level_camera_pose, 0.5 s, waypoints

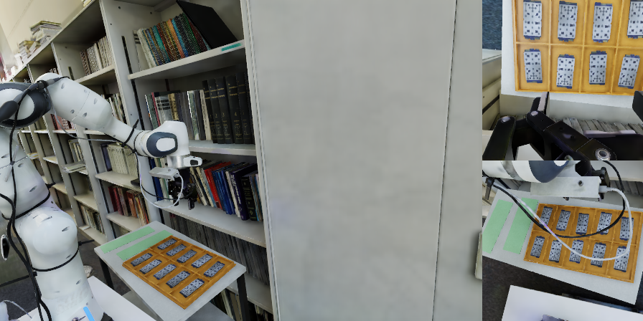R -279 407 949, -5 99 -9, -80 1 60, 88. Camera 643, -3 25 97, 99 12 0
R430602487495599491420501560088

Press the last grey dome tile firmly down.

done
